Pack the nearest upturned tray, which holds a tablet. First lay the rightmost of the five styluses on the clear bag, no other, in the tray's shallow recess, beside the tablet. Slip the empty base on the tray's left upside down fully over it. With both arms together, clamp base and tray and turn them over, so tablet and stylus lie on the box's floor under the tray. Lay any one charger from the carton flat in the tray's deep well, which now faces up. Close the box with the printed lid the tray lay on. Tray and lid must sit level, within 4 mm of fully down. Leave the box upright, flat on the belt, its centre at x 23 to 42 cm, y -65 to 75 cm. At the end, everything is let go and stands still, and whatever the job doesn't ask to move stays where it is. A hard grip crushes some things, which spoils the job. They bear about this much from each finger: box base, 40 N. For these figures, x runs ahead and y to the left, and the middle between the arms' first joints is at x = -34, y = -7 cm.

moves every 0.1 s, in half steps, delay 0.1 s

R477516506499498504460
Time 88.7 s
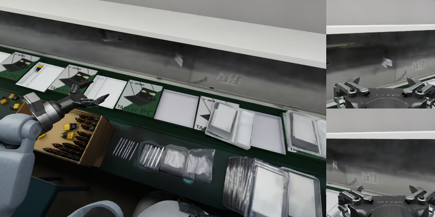C559 R645627287492525597600502508104e611643140 L433627352563524574576500435104e373642213

R453530509496496509460
R437538511495494512460e489472480
R437536511496494511460e493458477
R439542510495494512460
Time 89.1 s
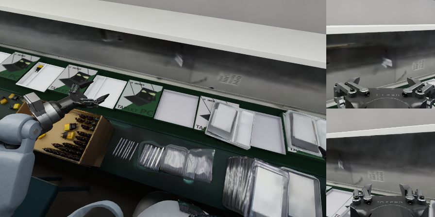C559 R633634290486526595599511511044e609639138 L433627352563524574576500435104e373642213

R437542511493492512467
R437540511492494510483e502464491
R437538513492494510494e506452490
R435540511490492511500
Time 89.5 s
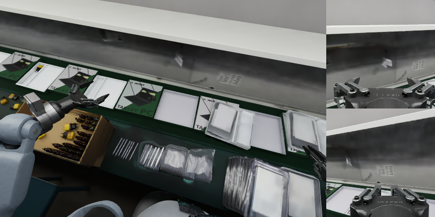C559 R623641292481529594597518514020e609635136 L433627352563524574576500435104e373642213

R437540513490492511500
R435540513490494509500
R435538513490494509500e518460506
R433538512490492509500e521454509
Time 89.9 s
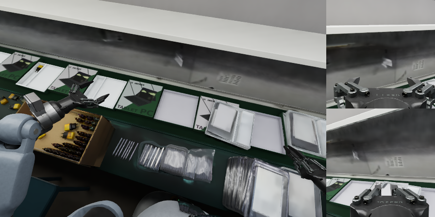C559 R611648294476534591595526516020e612630137 L433627352563524574576500435104e373642213

R437540511488492509500
R437538511488494509500
R437538511487494507500
R433538512485492508500e534470531
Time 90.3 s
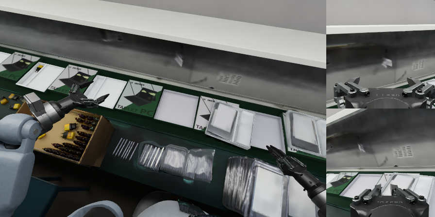C559 R599656297470540587593533517020e617624141 L433627352563524574576500435104e373642213

R435538513485492508500e537466536
R437538513485494506500
R437538513484494504500
R433538512482492504500
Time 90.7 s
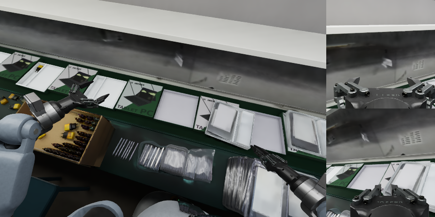C559 R587664300465547581591539516020e624620150 L433627352563524574576500435104e373642213

R435536511480494503500
R437536511480494501500
R435536511480492501500
R437536513477492499500
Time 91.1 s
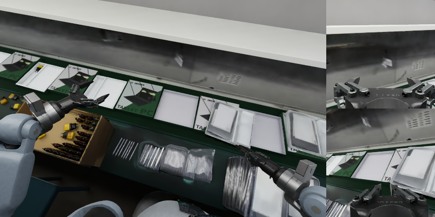C559 R575671302461558572589543514020e633617163 L433627352563524574576500435104e373642213

R437536513477494497500
R439532512481496496500
R439530510481498496500
R436530507481498496500
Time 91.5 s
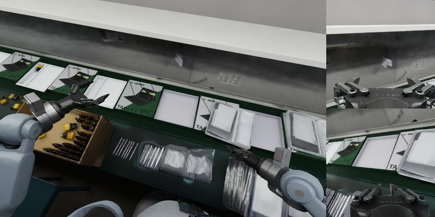C559 R563679304461569560590543508020e640614183 L433627352563524574576500435104e373642213

R433528506483498498500
R435528503485500497500
R436530501483502496500
R435528495483504498500
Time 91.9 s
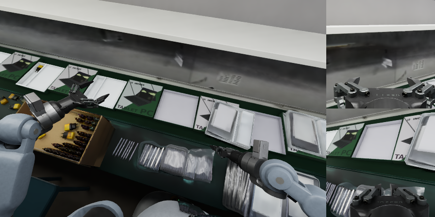C559 R550685305463577551591542502020e642611204 L433627352563524574576500435104e373642213

R435526495487504497500
R435526493487506497500
R429524488487506497500
R431522486489506498500e472512599
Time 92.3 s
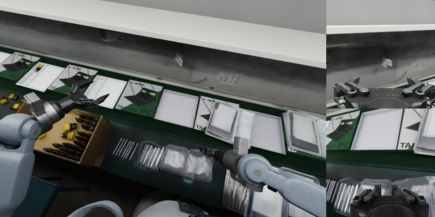C559 R536691303468583545591540492020e638611228 L433627352563524574576500435104e373642213

R433522485489506498500e467520594
R432522481490508500500
R432520481492510500500
R433520479492512500500
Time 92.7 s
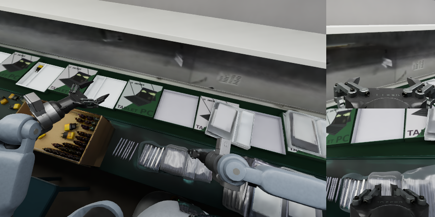C559 R524695300471586542591539484020e631614244 L433627352563524574576500435104e373642213

R433520479492512500500
R434522481492510500500e440544578
R436524482494510499500e435548573
R435528485494512501500
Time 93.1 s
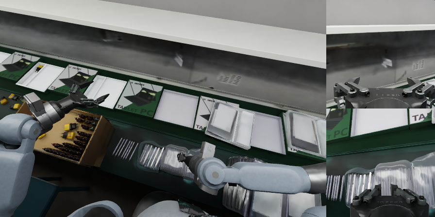C559 R511699296475588540589537474020e619619261 L433627352563524574576500435104e373642213

R435532487494510501500
R440538492494510499500
R445544494494510499500
R467528498496506499500
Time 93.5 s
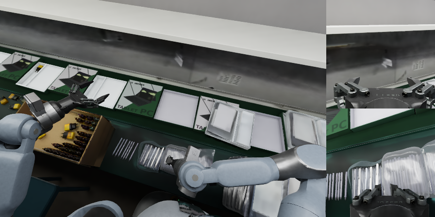C559 R499706294477590538587536466020e606626272 L433627352563524574576500435104e373642213

R476528502496504499500
R475532506498506500500
R472536505
R484520502
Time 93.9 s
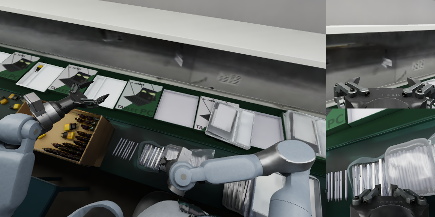C559 R494712295479590537586535463020e599630276 L433627352563524574576500435104e373642213

R491516506498502500500
R492518508
R491522506
R491518506
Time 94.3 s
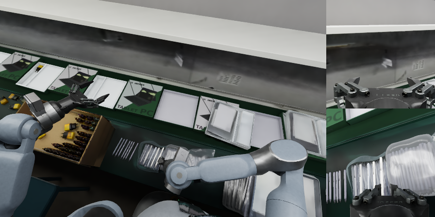C559 R493715296479591536585535461020e597633277 L433627352563524574576500435104e373642213

R493514506
R493514506
R493514504
R493514504
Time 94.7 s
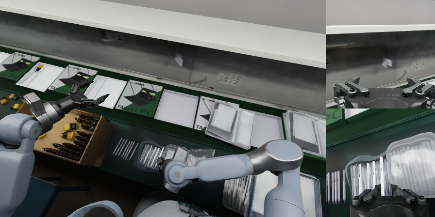C559 R491718297479591536585535461020e596634277 L433627352563524574576500435104e373642213

R495508503
R498504500
hold
hold
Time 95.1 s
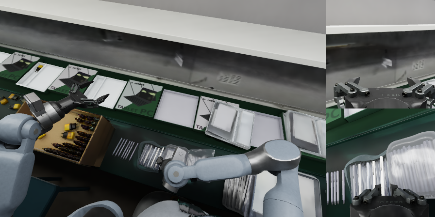C559 R491719297479591536585535461020e595635277 L433627352563524574576500435104e373642213

R495504503
R491508504
R491512506
R493508506
R495508505
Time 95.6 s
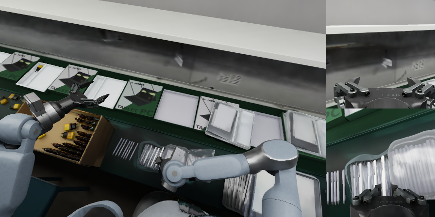C559 R490721298479591536585535461020e594636278 L433627352563524574576500435104e373642213

R493510506
R491514506498498499500
R495510505
R495508505
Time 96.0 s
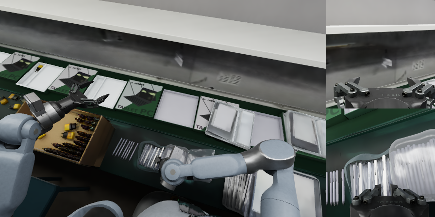C559 R489723299479591535586534462020e592637278 L433627352563524574576500435104e373642213

R495510505
R495514505
R497510505
R497510503
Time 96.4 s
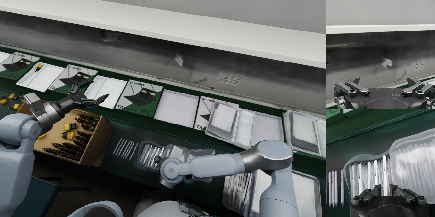C559 R488725299479591535586534462020e592638278 L433627352563524574576500435104e373642213

R495512505
R497516505
R497510505
R500514502
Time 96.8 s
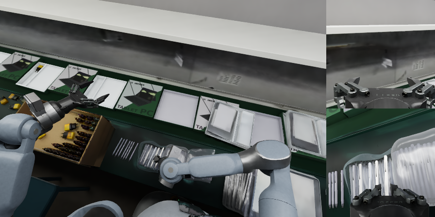C559 R487726300479591536586535462019e591639278 L433627352563524574576500435104e373642213

R500500500
R500500500500500500500
hold
hold
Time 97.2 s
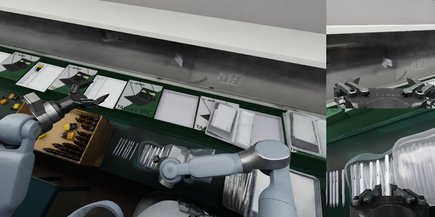C559 R487726300478591536586535463019e591639278 L433627352563524574576500435104e373642213

R500502502500500500481
R500506500500500500481
R500504500500500500488
R500502500500500500493
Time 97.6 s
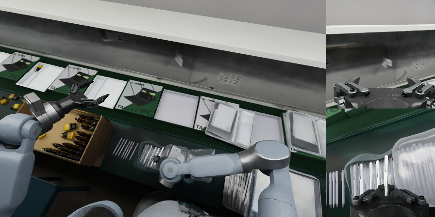C559 R487726301478591536586535463007e591639278 L433627352563524574576500435104e373642213

R500504500500500500493
R502504500500500500493
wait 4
R502474500 L509506502511504512460
R502446500 L516514506520506524460
R503424503 L524522505523508527465
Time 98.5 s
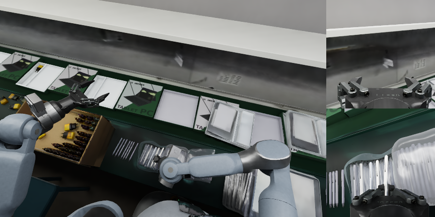C559 R487722300479591536586535462007e592637278 L433628353562523575575512434076e373641213

R507426504 L528520504523508529484e494474493
R529444512505492497493 L526522504523508529494e495474495
R550460519509488494493 L526520504523508529500
R565476522509488494493 L524520505521508528500
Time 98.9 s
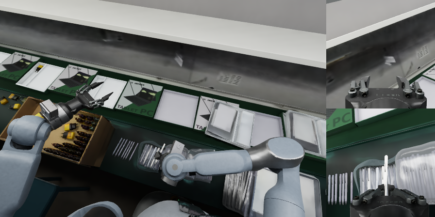C559 R492711303479590537588534467007e597629277 L437631355561523576566539436060e372638212

R565482522509486494493 L526520504521508528500
R569490523509486494493 L526520506523508529500
R569492523509486494493 L526520504523508529500
R571496522508488492493 L526520504521508530500
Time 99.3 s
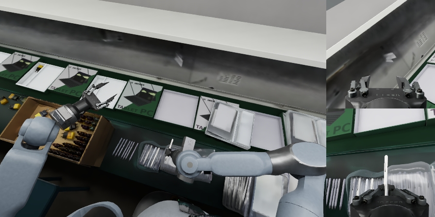C559 R506708307479589540592532479007e609623270 L441635356560523577552563441060e372637213

R567494521508488492493 L526520504521508528500
R567496521508486492493 L526518504523508527500
R569496523508486492493 L526520504523508529500
R571498522508490492493 L526520504521508530500
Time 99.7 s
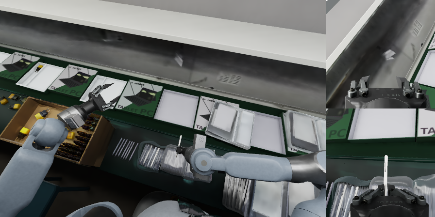C559 R519708312479588543596527490007e619618261 L445639358559522578533581452060e371635214

R569498523508492492493 L526520504521508530500
R569498521506492490493 L526520504523508529500
R569496523504492491493 L526520504521508528500
R570494527504496491493 L526520504521508528500
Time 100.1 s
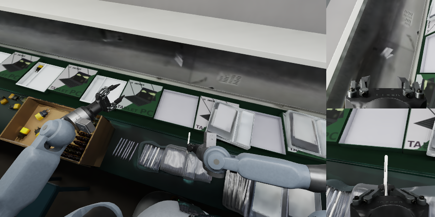C559 R532708316482587546598522498007e626614252 L449642359558522579512593465060e370633217

R572494528504498491493 L526518504521508530500
R568494525502500491493 L526522504521508530500
R572494526502502491493 L526520504521508530500
R570492527501502494493 L525522502521508528500
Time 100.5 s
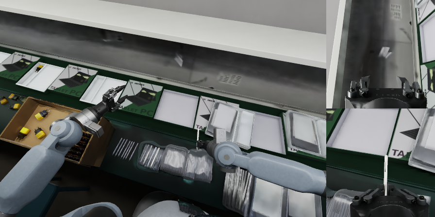C559 R546707320486587547599516499007e631611245 L453646361557521580489598482060e369630220

R572492526500504492493 L526518504521508528500
R570490528498508492493 L524520505521506530500
R570492528498508492493 L524518505521506530500
R575490530496510493493 L526522504521508530500
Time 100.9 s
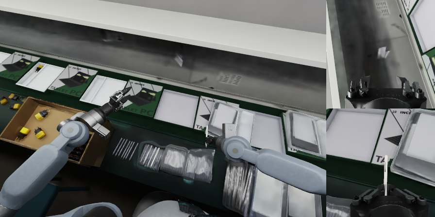C559 R559706325493589546599511496007e633608240 L457649363556520581467595499060e368628224

R572490528495512495493 L524520505521508530500
R572488528495514495493 L522522505521506528500
R572488528495516495493 L522520505521506530500
R572486528493516496493 L524522505520506530500
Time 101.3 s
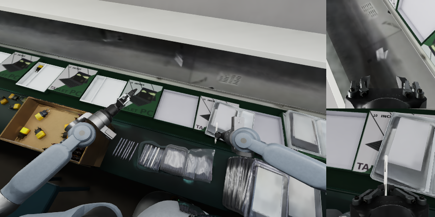C559 R573705329499591542599507487007e634606238 L461652364555519581448584516060e368625229

R573486530493518496493e495476505 L524520505521506530500
R573488532493518496493e494478508 L515514501512504516500
R570492528491518496493 L506508499
R572496528491518498493
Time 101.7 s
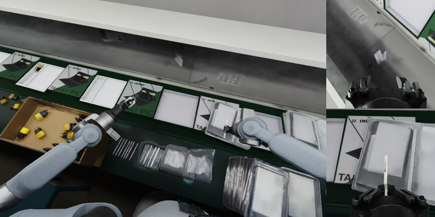C559 R587704334506594535597503475007e633603239 L464654365555518582438575525060e367623233

R571498530492518500493
R545498518496510499493
R539502517496508499493
R538510514494510499493
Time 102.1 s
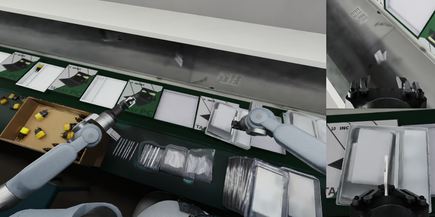C559 R596704338508595530594502467007e632603241 L464654365555518582438575525060e367623233

R543510517496512499493
R527508508498506499493
R515512505498504500493
R509518504
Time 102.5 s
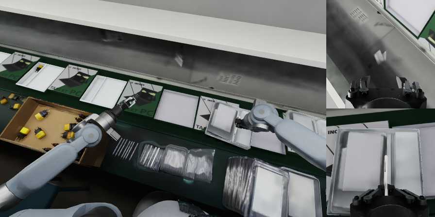C559 R603706340510596527592501462007e631604243 L464655365555518582438575525060e367623233

R509520504
R509516504498502500493
R507514503
R507512503
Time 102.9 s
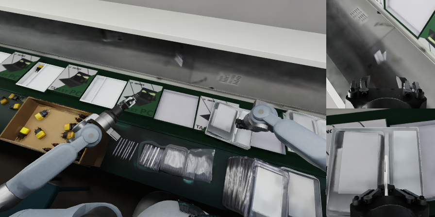C559 R604709341510596526592501460007e631605244 L464655365555518582438575525060e367623233

R507514503498502499493
R505512503
R502506501
hold
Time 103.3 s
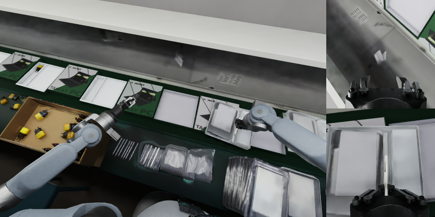C559 R605711341511596525591500460007e630606245 L464655365555518582438575525060e367623233

hold
hold
R505518495
R509536487500500502493
R509542486
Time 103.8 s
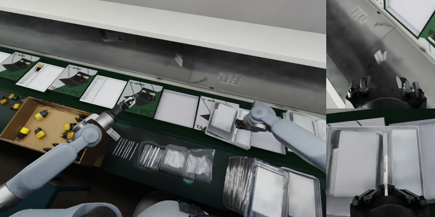C559 R606715341511596526592501460007e630607245 L464655365555518582438575525060e367623233

R506534490
R500520498
R500514498
R498508500
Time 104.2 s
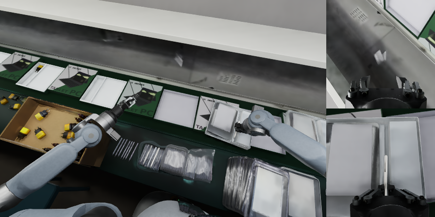C559 R607719339510596525591501460007e631609244 L464655365555518582438575525060e367623233

R498506500
R498506500500498500514
R500504500500498500507
Re497492505
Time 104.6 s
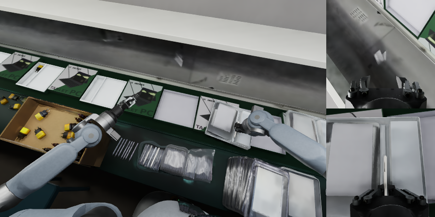C559 R607720339510596526592501460015e631609245 L464655365555518582438575525060e367623233

Re497492505
hold
hold
R500486500 L512508491510502514500
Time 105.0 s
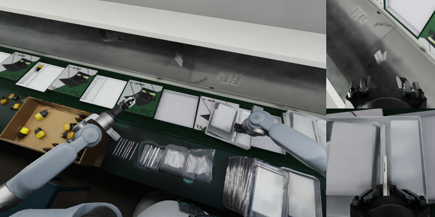C559 R607720339510596525592501460014e631608245 L464655365555518582438575525060e367623234

R500472500 L524514482519504526500
R500448502 L535520475521508530500
R498434500 L535518475522508532500
R481432507504492501515 L531520476522506532500
